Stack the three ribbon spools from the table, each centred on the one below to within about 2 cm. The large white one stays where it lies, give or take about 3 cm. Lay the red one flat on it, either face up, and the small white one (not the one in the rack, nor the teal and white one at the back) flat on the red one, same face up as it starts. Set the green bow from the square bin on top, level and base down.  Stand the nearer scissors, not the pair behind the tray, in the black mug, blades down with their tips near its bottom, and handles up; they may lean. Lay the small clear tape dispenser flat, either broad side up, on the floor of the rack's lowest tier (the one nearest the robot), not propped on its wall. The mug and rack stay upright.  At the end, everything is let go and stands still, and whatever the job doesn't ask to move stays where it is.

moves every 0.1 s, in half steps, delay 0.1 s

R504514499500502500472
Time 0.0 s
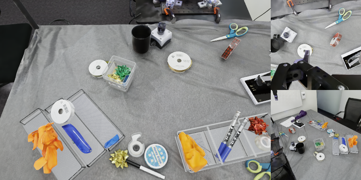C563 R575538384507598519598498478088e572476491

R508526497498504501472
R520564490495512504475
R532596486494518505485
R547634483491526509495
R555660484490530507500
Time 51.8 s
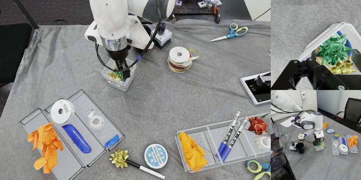C563 R485642343502600503538502407068e533506422

R493510493496500505460
R491508491496500505460
R491508491496500505460
R491508491496500505460
R491508491496500505460
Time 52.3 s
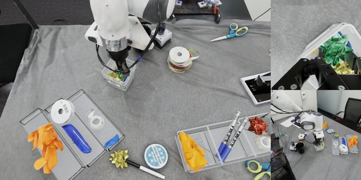C563 R485642343502600503538502407045e533506422

R491508491496500505460
R493508493497500507460
R495508496
R497508500
R498504501
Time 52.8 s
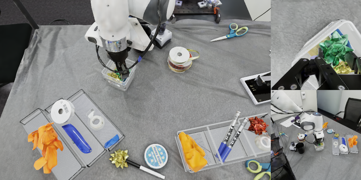C563 R485643341500600501538501408045e533506422

hold
hold
hold
R498490504
R498480504
R498456504
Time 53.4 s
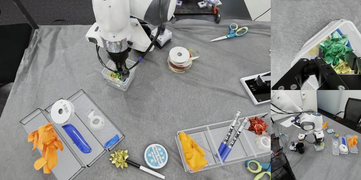C563 R484643341499600501538501408045e534506421

R497432502
R496410505
R500398510
R524394522
R548396532505502496490
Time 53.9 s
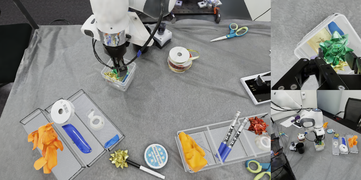C563 R483634339497600499538500407045e536502424

R605424552505506494490
R654448569505510494490
R690478582505512494490
R706494585502512496490
R702508588499514496490
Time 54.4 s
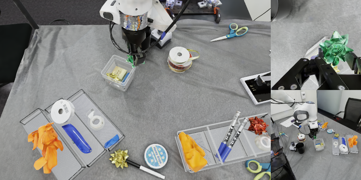C563 R501626345498600502534502406045e546492431

R696516590498514497490
R676522585499514498490
R661526578499514498490
R614526558499510498490
R572524541500506500490
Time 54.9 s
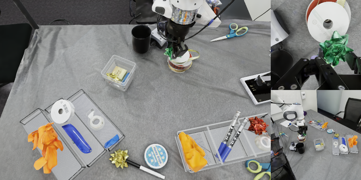C563 R533632357499600502528502404045e557485436

R530518525
R507514512
R498506504
R496502501
R496500501
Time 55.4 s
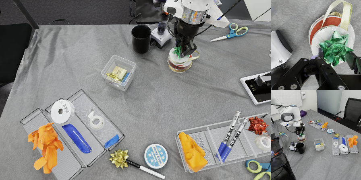C563 R543637362499600502526502403045e560485436

R496498501
R496498501
R496498501
hold
hold
hold
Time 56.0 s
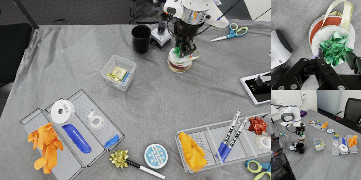C563 R543637362499600502525502403045e559485436

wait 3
R503498498
R503498498
R503500498
R502504499
R502506499
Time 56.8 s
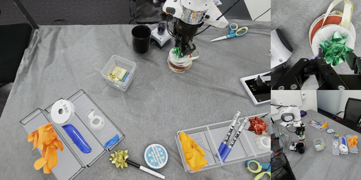C563 R542637362499600502525502403045e559485436

R500508500
R500508500500500500532
R500508500500500500532
R500508500499502498532
R500508500499502498523
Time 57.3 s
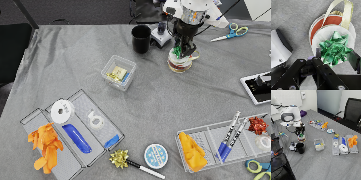C563 R542637362499600502526502403053e559485436

R502508499499502498514
R502508499499500498505
R502506496
R502504496
hold
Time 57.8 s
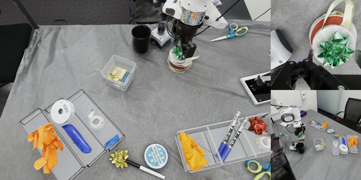C563 R542638362499600502525502403076e559485435

hold
hold
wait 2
R500488500
R500478500
R501456502
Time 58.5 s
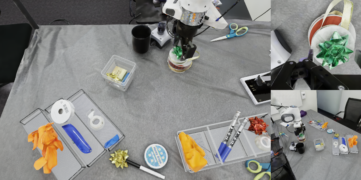C563 R542638362500600501525501403076e559485435

R502436506
R517422520502476503500
R532414534503454508500
R556432553504424512484
R571454570505404516484
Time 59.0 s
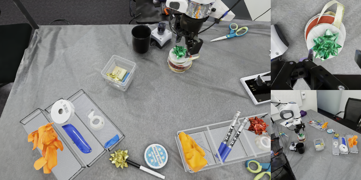C563 R545629359499600498536499407075e562482441

R580482583507390520488
R583500583508382521500
R581510577506380522500
R580514573506378522500
R578518570508378521500
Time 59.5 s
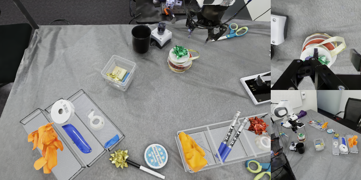C563 R560629370489599498587509451061e568478449

R578518567511378522500
R577520562514380522500
R578522560514380522500
R577524558516380523500
R578528557519380523500
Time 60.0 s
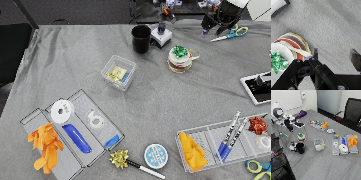C563 R575633379480598495596520518061e571478449

R578534557523380525500
R576538556527382527500
R572542554530382530500
R571544550530382530500
R569544541531384532500
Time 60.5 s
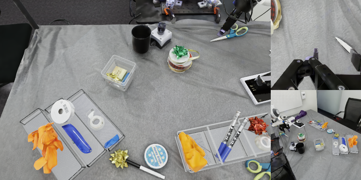C563 R593641392473596491548522585061e576480445

R569544537531388532500
R560540528528402529500
R554538523526414526500
R535528511520434520500
R520520503513452518500
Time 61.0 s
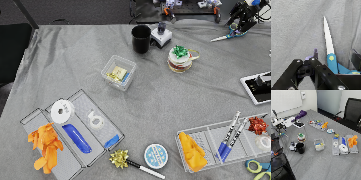C563 R607648401466593489487506599061e582484436

R505512494507470512500
R495506489501480509500
R491500487499488508500
R488498487496490508500
R486496488496492508500
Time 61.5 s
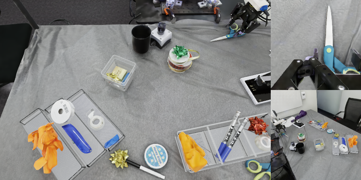C563 R610650402464593490473500596061e584487432

R487496489496492508500
R491498491497494507500
R495498494
R496500495
R496500498
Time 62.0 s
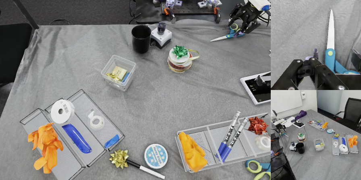C563 R609650401462591487470501595061e584487432

R496500498
hold
hold
hold
hold
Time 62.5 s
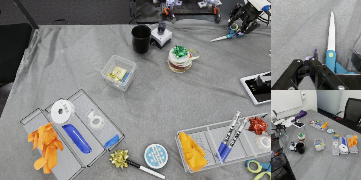C563 R608650400461591487470501595061e584487432

hold
R503506500499500498480
R502512499499500498480
R503518498499502498483
R504522499500504497493
R506526501
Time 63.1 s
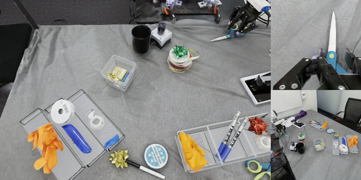C563 R608651400461591487468500595040e585488431

R506524501
R506524501
R507524503
R507520503
R508520504
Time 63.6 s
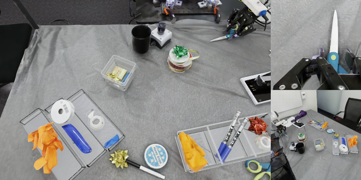C563 R607654400461591487468500595041e585490428

R507520503
R507522503
R507522503
R507522503
R500500500500500500500
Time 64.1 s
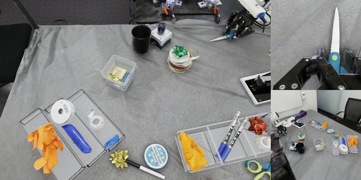C563 R608656399461591487468500595041e585492426

hold
R500498500
hold
R500494503500500500460
R498490504500500500460
R498490504500500500463
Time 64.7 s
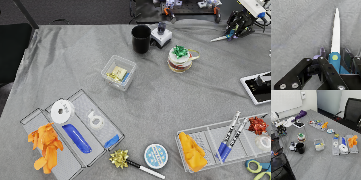C563 R608656399461591487468500595032e585492426

R497486507500502500473
R496488508500502500480
R496488508500502500480
R496488508500502500480
R496488508
R496488508
R496488508
R497488507
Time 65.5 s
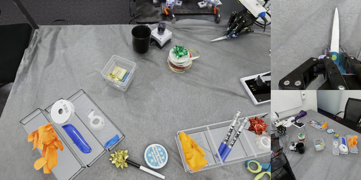C563 R607655399461591486468500595021e585491426

R499492506
R502494503
hold
hold
hold
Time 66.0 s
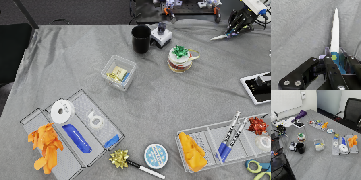C563 R607654400460591486468501595021e585490428

R500504500
R500504500
R501504502
R503504500
R504504502
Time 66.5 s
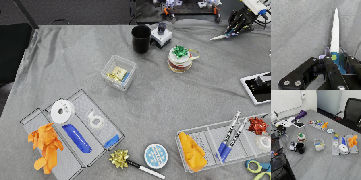C563 R607654400461591486468500595021e585490428

R503504500
R503504500
R503504500
R503504500
R503504500
R503504500
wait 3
R498482494499504498490
R494464495497508500490
R461444487488536497490
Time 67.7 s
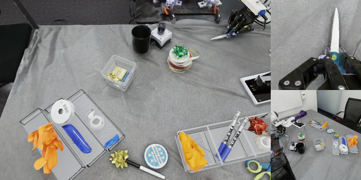C563 R607654401461591488469500595021e585489429

R429424477479560495490
R393414472468586494490
R372410470462602495490
R362412474458610496490
R362414477456614497490
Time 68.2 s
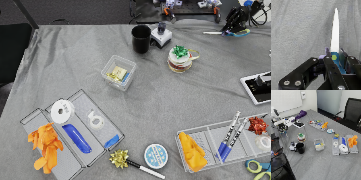C563 R594644394460591494513512599021e579483438

R365416482456616500490
R368418485455616503490
R369422489454616504490
R366424496456616507490
R360424505457618509490
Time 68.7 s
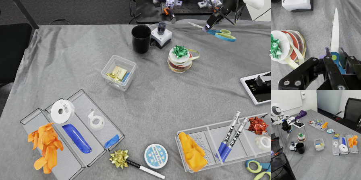C563 R570631388459591501574532559021e575477453

R358426509459618512490
R358426512461618514490
R360426515462618515490
R362428511460618517490
R364428510461618518490
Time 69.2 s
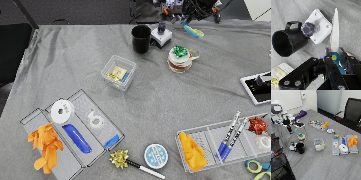C563 R544620387459591508590542486021e572475462

R368434512460618519490
R372440514461618521490
R377450518462618523490
R381456520462618523490
R385462522463618524490
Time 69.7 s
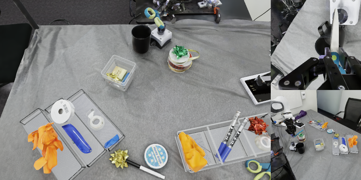C563 R519610388458590514550536421021e570474466

R386468521463618524490
R389484521464616526490
R389498521464616529490
R405514519470600527490
R420524516478584524490
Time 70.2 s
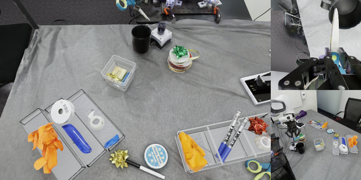C563 R498606392459589521479513403021e566475463

R448522510489554518490
R469512505497532512490
R482504503500516510490
R487496502501508509490
R489492505503506508490
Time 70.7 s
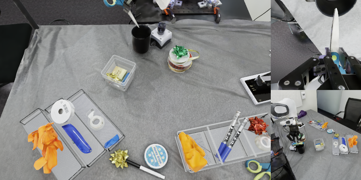C563 R491610393460588525452503412021e561476458

R491492504505504506490
R492494506504502505490
R495496504
hold
hold
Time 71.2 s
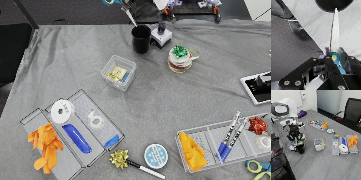C563 R490609393458587526451502413021e561476457

hold
hold
hold
hold
hold
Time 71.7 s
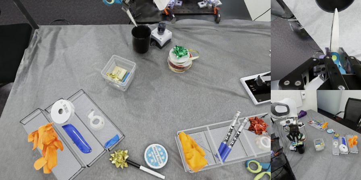C563 R490609393458587527451503413021e561477457

R508514494
R515526489
R524548482
R531564475
R535574470
R539580465
R537578466
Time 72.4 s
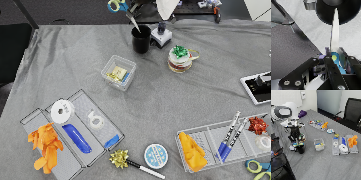C563 R494617392457586528450504413021e558478451

R535572467
R532562469
R529554472
R526542474495500496490
R522534476495500496490
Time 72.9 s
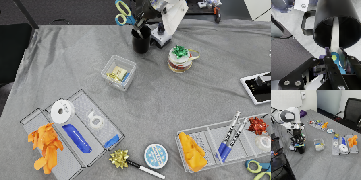C563 R500628389457586529450504413021e555482443

R518526480493500497490
R515520484493498497490
R513510491493498497490
R514504495495498496490
R512504496495498496514
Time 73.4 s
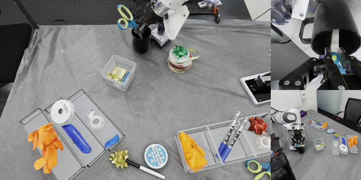C563 R501631387457585529450504414021e554484440

R512504496495498496514
R512504496495498496514
R512504496495498496506
R512504496495498496500
R513504498495498496500
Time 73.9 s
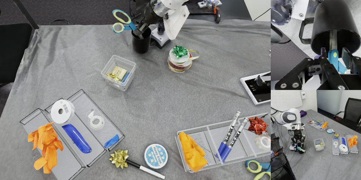C563 R501631387457586529450504413035e554484440

R510502500
R506500505
R502498506
R498496504
R500494503
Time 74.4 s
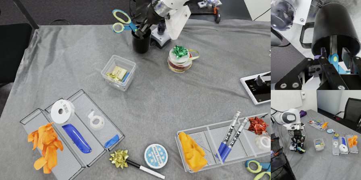C563 R503632387458587527451503413035e554484440

R500494500
hold
hold
hold
hold
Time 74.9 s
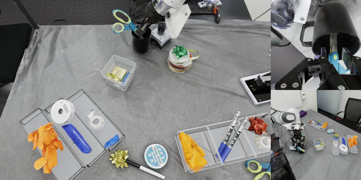C563 R503631387458587526451503413035e554483441

hold
R502494499
R505486496
R511468495
R517452493
R522432494
R526418496
R529402496506502498500
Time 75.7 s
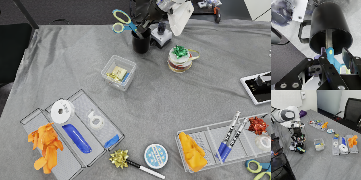C563 R504625384457587524451500413035e557481445

R533394498506500498500
R530382500506500495500
R528376502506500495500
R522390506506500495540
R518408504506500495540
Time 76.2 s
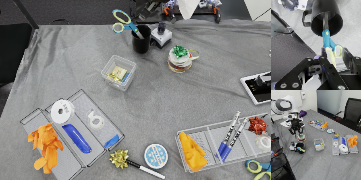C563 R507606382456587525450500413036e564477455

R516444505505500494540
R515472504505500494540
R514492502507500493533
R515500504507500493524
R517502503507500493515
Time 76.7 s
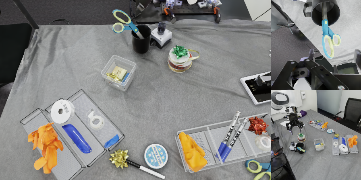C563 R507597383455586524451499413078e568475462

R517502503507500493506
R513500501505500494500
R506498498
R499498496
R496498495
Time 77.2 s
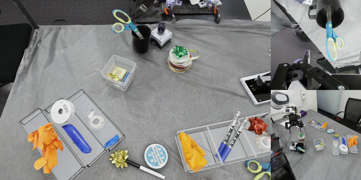C563 R509597383458587526451502413089e568475462

R495500496
R496502498
R499504498
R499504498
hold
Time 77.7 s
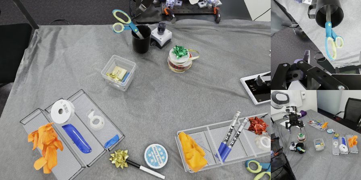C563 R509597383458587527451503413089e568475462

hold
hold
hold
hold
hold
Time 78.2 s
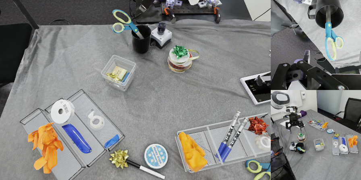C563 R509597383459587527451503413089e568475462

hold
hold
hold
hold
hold
